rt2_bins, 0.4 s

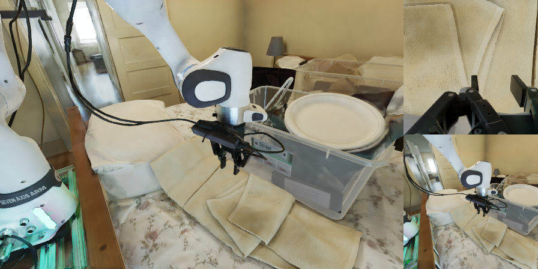R 506 -183 148, -2 -3 -100, -29 96 -3, 45. Camera 187 -546 560, 45 73 -52, 84 -54 -4

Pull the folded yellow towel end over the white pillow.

0 132 121 121 130 128 127 124
